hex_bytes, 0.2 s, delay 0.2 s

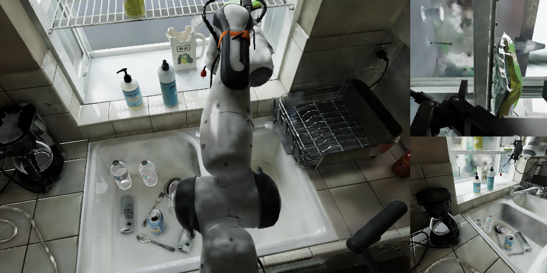R 119 453 873, -6 -1 100, 0 -100 -1, 87. Camera 885, 0 80 60, 100 1 0

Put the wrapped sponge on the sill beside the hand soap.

7FC7FD7FC8008008000BD
